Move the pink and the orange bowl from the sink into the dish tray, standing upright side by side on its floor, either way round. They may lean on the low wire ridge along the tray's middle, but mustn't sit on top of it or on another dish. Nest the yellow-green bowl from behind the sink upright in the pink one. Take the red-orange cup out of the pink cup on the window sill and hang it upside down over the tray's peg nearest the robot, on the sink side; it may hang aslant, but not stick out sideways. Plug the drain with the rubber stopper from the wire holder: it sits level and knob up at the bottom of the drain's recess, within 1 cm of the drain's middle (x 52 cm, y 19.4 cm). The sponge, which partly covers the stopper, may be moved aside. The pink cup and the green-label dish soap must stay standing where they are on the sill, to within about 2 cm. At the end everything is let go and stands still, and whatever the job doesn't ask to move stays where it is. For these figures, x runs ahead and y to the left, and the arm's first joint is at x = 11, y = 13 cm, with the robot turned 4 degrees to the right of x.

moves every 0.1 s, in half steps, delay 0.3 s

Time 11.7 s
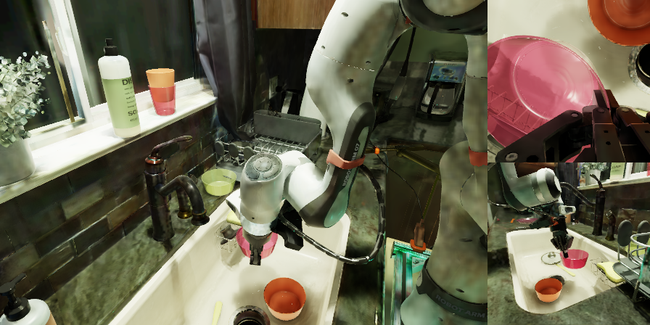C526 R508648395499595530490530405004e566491359

R501496498
R499496497
hold
hold
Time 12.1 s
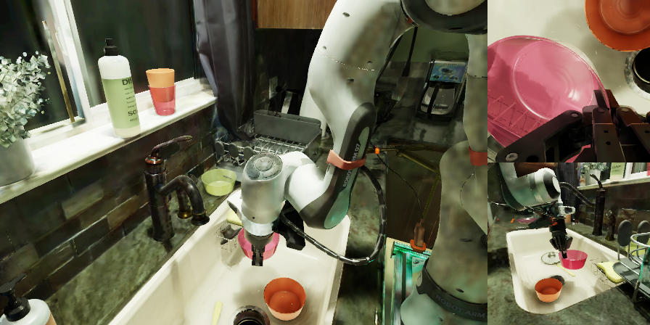C526 R509648395500596529491529405004e567491359

hold
hold
hold
R500480504
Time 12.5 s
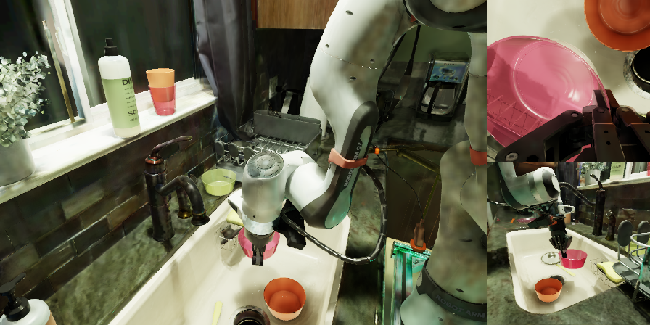C526 R509648394500596529491529405004e568490359

R501458507
R505416516
R510382524500502500497
R515354526
R519338524
R524334522
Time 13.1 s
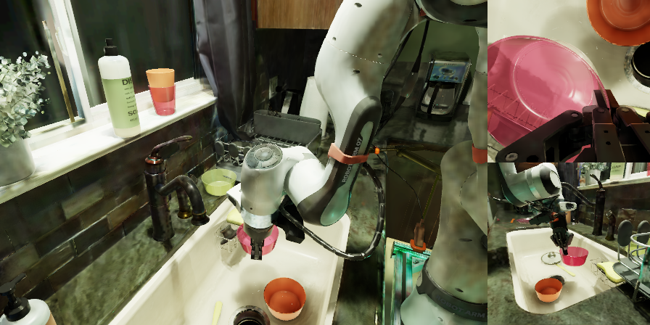C526 R508638397499596527490527404004e578487357

R525336521501500503497
R528342529
R527348538
R531360560
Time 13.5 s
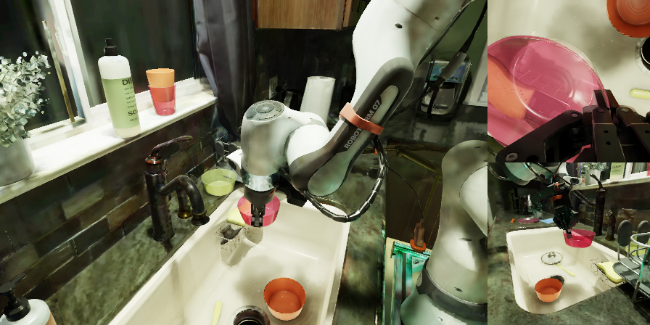C526 R509615402499596528489528404004e598483352

R532368579499500502497
R531396590
R529422593497502501497
R527442592
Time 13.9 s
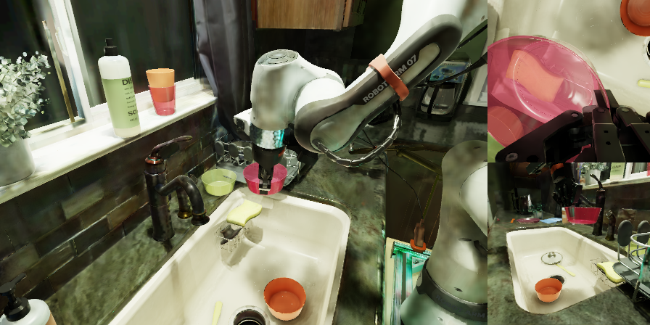C526 R514597408498596528489527404004e613483349

R516464568
R514474571
R517480578
R523480592
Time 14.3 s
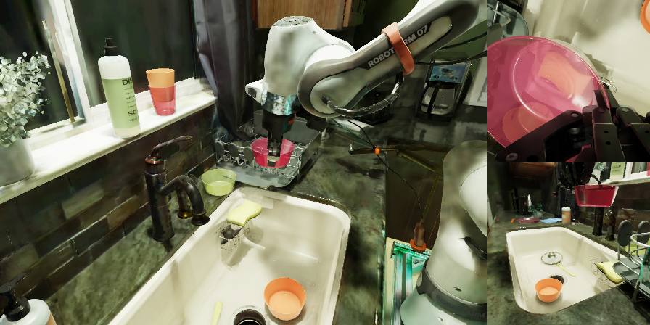C526 R519586420496596527489526404004e621484349

R516486579
R517492586499504497497e458492514
R515498590
R519500604
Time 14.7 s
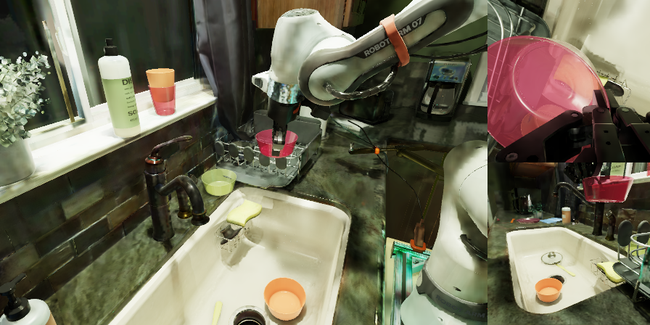C526 R523583431495596526489525404004e621484350

R509502589
R509504593
R508504598
R513504610
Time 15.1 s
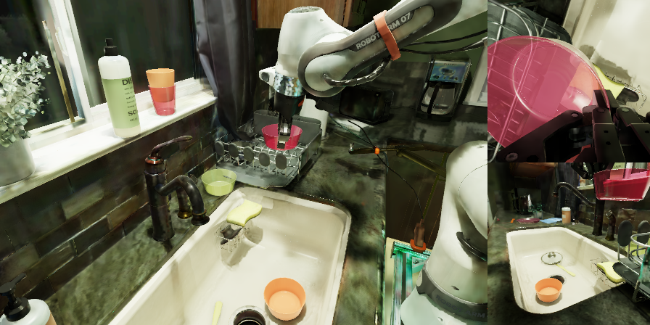C526 R527583439495597525488524404004e618484351

R510504592
R511504597
R512504600
R516504613503502499497
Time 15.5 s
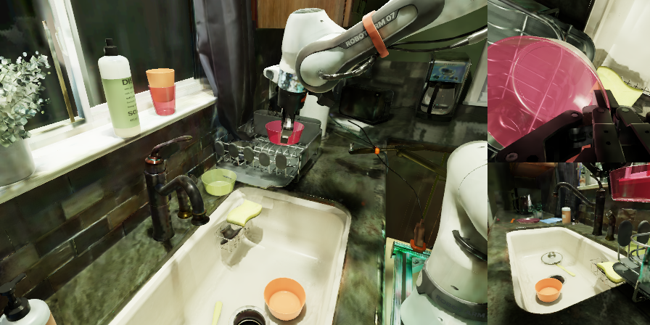C526 R531583450495597524488524404004e614483354

R512502595
R514502601
R513502602505502496497
R516502613505502496497
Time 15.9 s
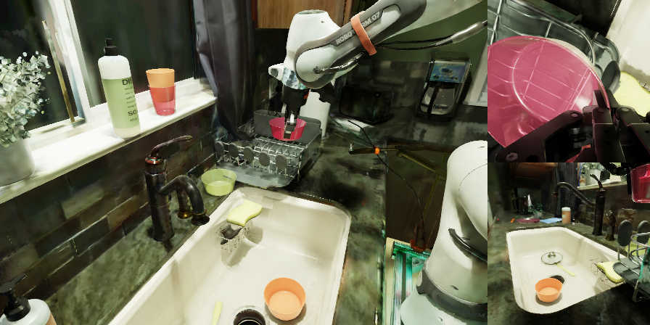C526 R535584460494597523487523403004e610483357

R511502597507502495497
R513504602507502495497
R514504605506502494497
R519504617506502494497
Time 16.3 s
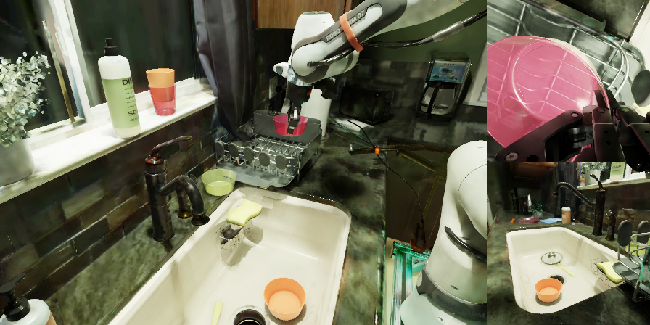C526 R539584471493597523487522403004e604483360

R514502601507502492497
R516504600507500492497
R513506594507500492497
R514506592507500492497
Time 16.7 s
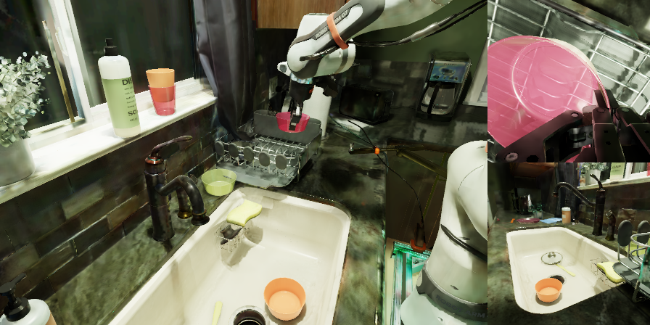C526 R542585483492597523486521403004e595484365

R514504587507502492497
R509504575505502491497
R506504565505500491497
R503506554504500493497
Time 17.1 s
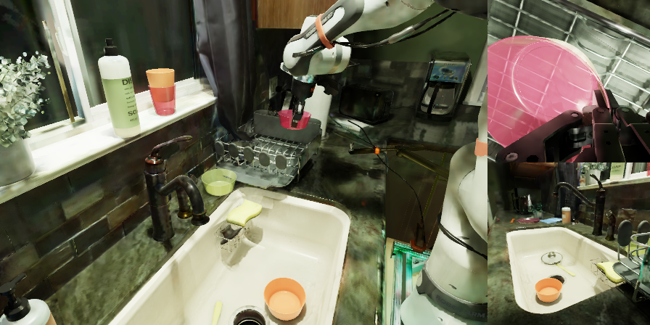C526 R545585491492597523486522403004e589486368

R500506546502500492497
R499506543502500492497
R499504540502500492497
R498506538501500494497
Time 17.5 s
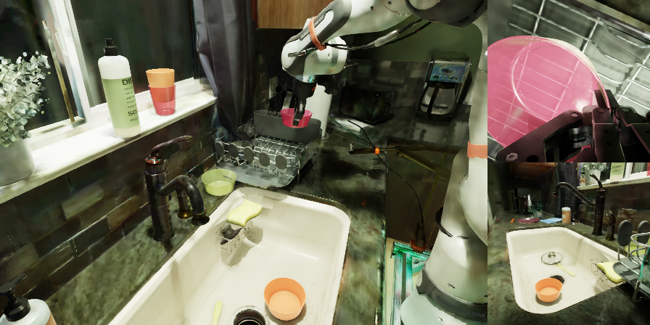C526 R547586497492597524486523404004e584488372

R496506537
R494504531
R493502526501500494497
R490500519501498494497
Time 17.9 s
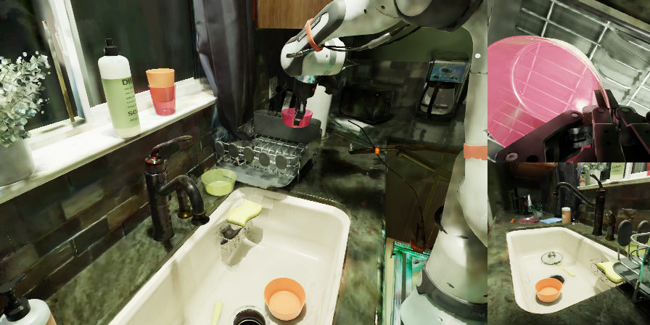C526 R549587500493597525485523404004e582489373

R489500517
R489498517
R489498517
R491500516
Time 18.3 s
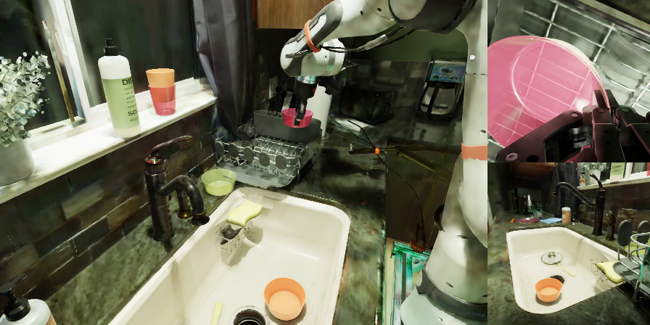C526 R549588501493597525486524404004e580490374

R493502512
R498502508
hold
hold
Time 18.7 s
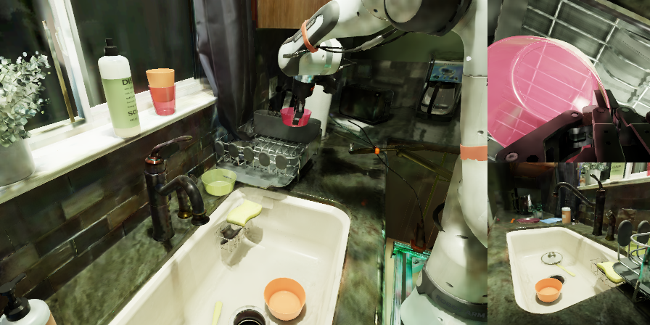C526 R547587502494597525487524404004e579490375

R502498496
R500496496
R498498495
R498498495
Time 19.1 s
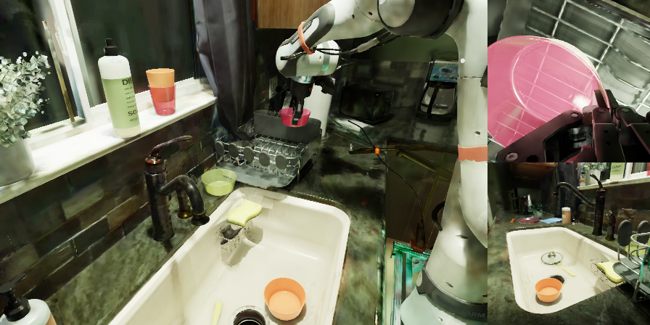C526 R548588503496597525487524404004e578491376

R498498495
R498498495
R498498495
R498498495
R498498495
R498500495
R500500496
R500502496
R502502496
R501502498
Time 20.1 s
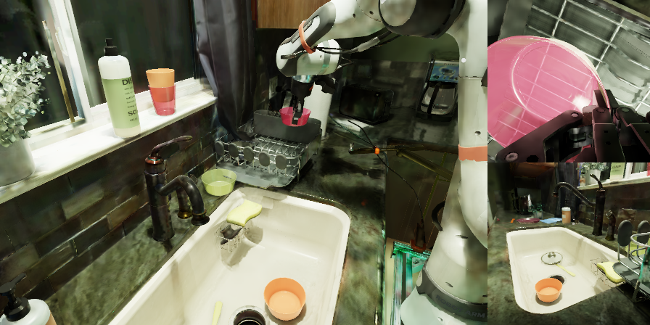C526 R547587503495597525487524404004e578491375

hold
hold
hold
R503520499
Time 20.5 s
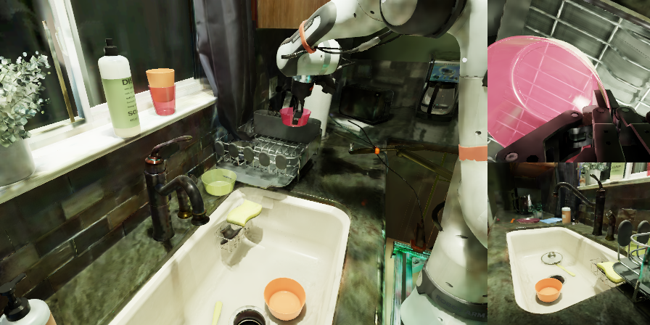C526 R548588503495597525487524404004e578491375

R506540497
R509566496501502498497
R512586499
R517596507505500496497
R522594514506500494497
R522574519506498494497
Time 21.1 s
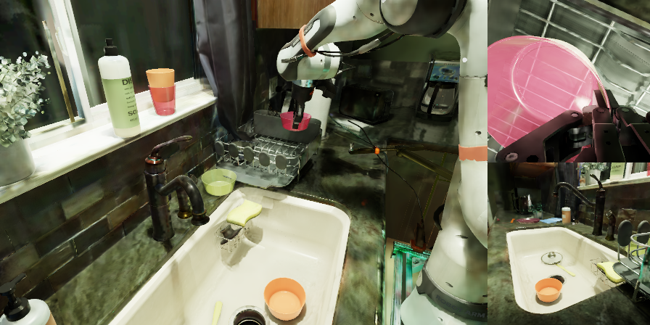C526 R548595500495597523485522404004e577492376

R520560522505496496497
R519550524505494498497
R518544526505494498497
R519540524504494497497
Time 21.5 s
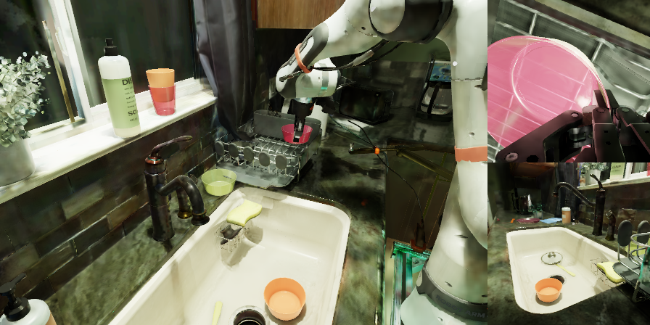C526 R550605499497597524484523404004e575493378

R515530522505494496497
R512528520505494496497
R509526521505494498497
R507528520504496497497
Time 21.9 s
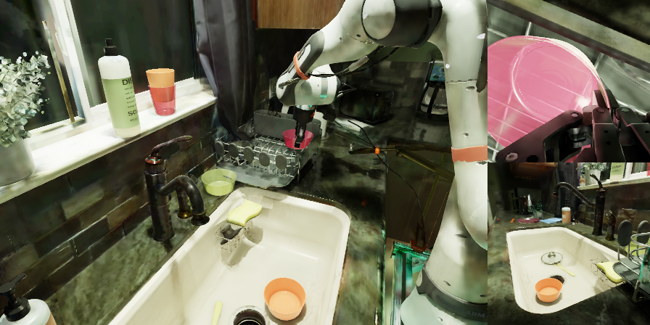C526 R551610500496597524484523404004e573495380

R510530519504496497497
R512530520504496497497
R509524521504494497497
R509522516504494497497
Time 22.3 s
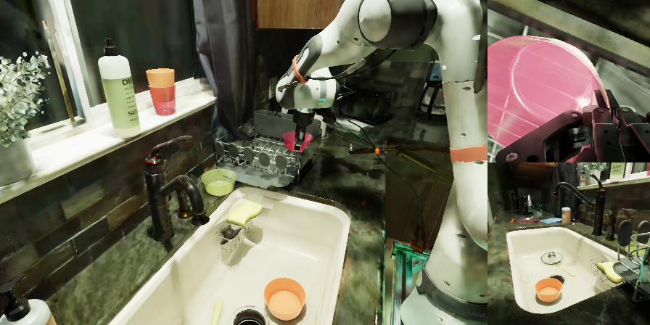C526 R551613500496597524484523404004e572496381

R508520515504494497497
R508518515502494496497
R508518514502494496497
R507516513502494496497
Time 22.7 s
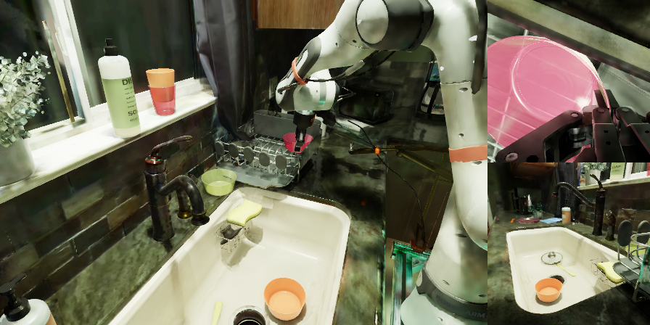C526 R552614500496597524484523404004e572496382

R507514513502496496497
R503510511
R500504509
R496498507
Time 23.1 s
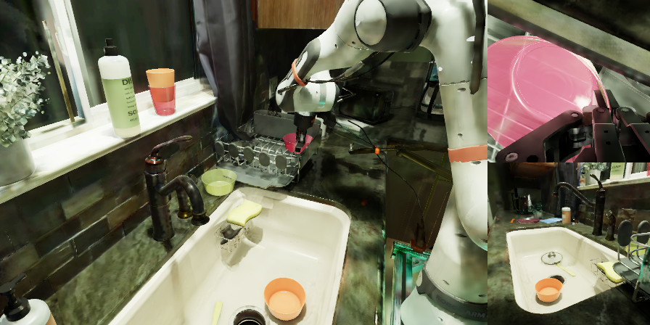C526 R553616501497597525486524404004e571497383

R497498505
hold
hold
hold
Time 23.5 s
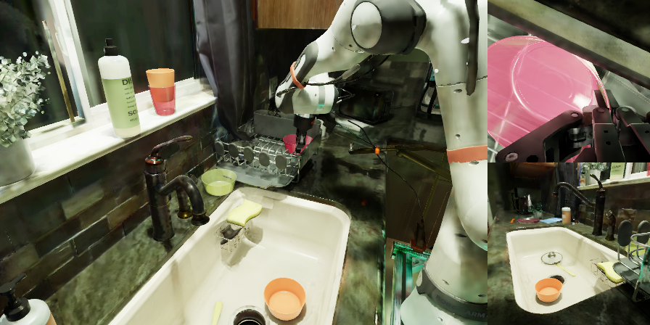C526 R552616502497597525487525404004e570498383

hold
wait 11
R501498498500500500518
R501496498500500500518
R501496498500500500516
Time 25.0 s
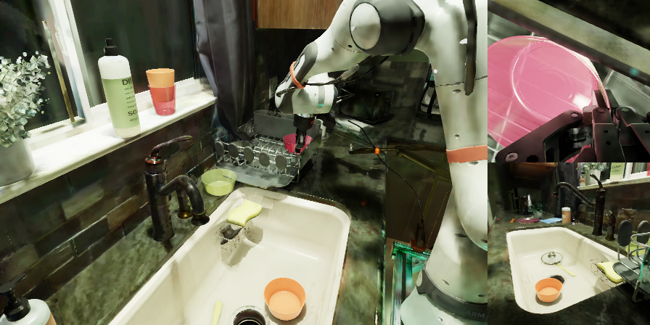C526 R552616502497597525486525404004e570498384

R499500493500500500506
R500480484
R499458477
R498418462
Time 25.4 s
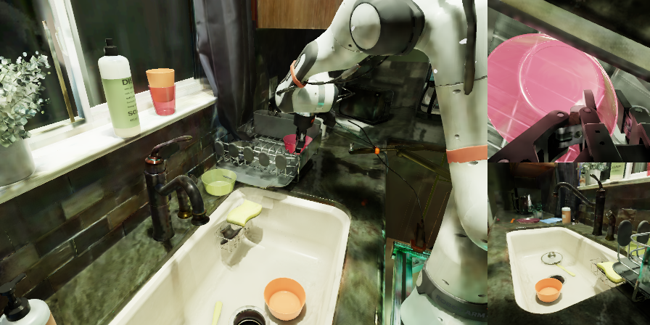C526 R553615503497597526486525404022e571498383

R495384450500504500500
R488366425500510500500
R481364405499512502500
R475400391499514502500
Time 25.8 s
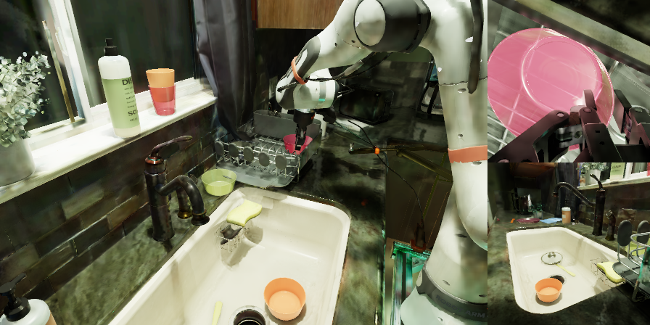C526 R552608502498597526487525404022e574495379

R472434385498512504500
R472464385498512504500
R481484413501508503500
R480492414501508503500
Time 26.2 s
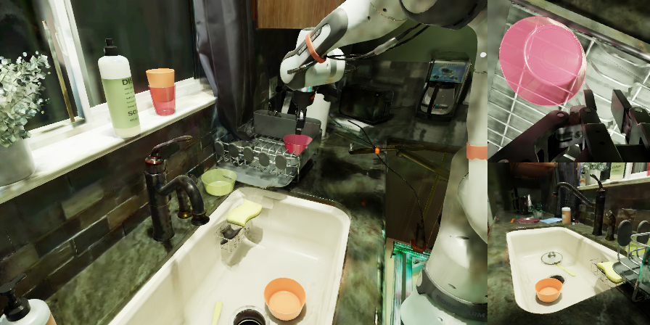C526 R548590490501597525483525405022e586487370

R477496412501508503500
R471496402502510501500
R473496419504508502500
R471494419503508504500
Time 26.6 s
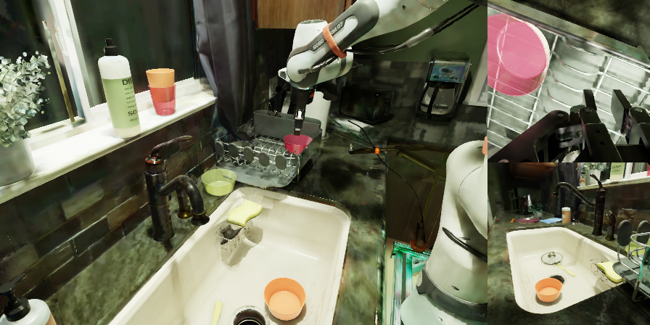C526 R545589477502597524479524405022e597484363

R475494416503508504500
R473494408502508501500
R479494425504508502500
R478494422504508502505
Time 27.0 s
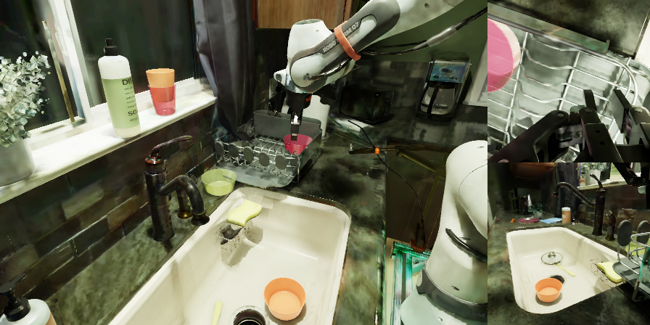C526 R541588467503597524477524406022e604483360

R479496421504508502505
R476498410504510500500
R482498429504508500500
R481496426504508500500
